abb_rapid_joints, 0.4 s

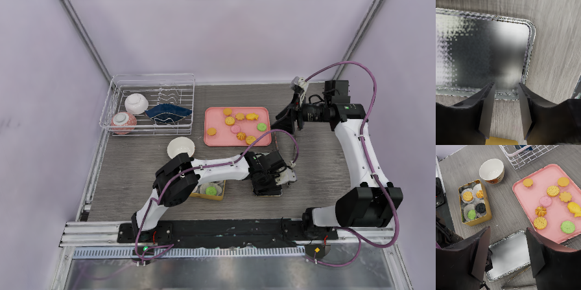R joints -2 79 78 -50 -62 -33, 306 -176 283, 33 88 -36, 88 -42 -22, 50. L joints -69 123 95 -37 6 14, 161 -145 36, 4 -42 -91, -100 -9 0, 34. Camera -169 15 944, 50 1 -86, -1 -100 -2
T_ROB_R: MoveAbsJ [-2.0,78.8,78.5,-49.6,-61.9,-32.8], vmax, fine, tool0;
T_ROB_R: g_MoveTo 50.1;
T_ROB_L: MoveAbsJ [-69.5,123.2,95.0,-37.3,6.2,14.2], vmax, fine, tool0;
T_ROB_L: g_MoveTo 34.3;

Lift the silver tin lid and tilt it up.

T_ROB_R: g_MoveTo 49.5;
T_ROB_L: MoveAbsJ [-71.6,125.3,99.0,-37.1,8.6,16.9], vmax, fine, tool0;
T_ROB_L: g_MoveTo 33.2;
